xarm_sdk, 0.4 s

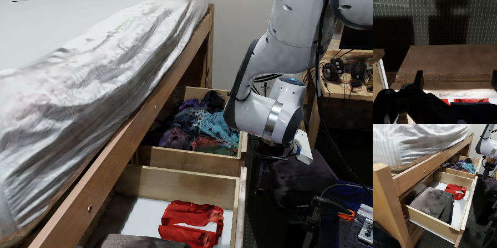R 364 -162 756, 9 2 -100, -19 98 0, 87. Camera 276 618 1414, 33 -79 -51, -92 -39 0
arm.set_servo_cartesian([363.5, -161.5, 755.8, 179.8, 5.4, -169.2])
arm.set_gripper_position(849)

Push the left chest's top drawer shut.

arm.set_servo_cartesian([370.3, -163.5, 687.2, 180.3, 5.7, -168.3])
arm.set_gripper_position(848)
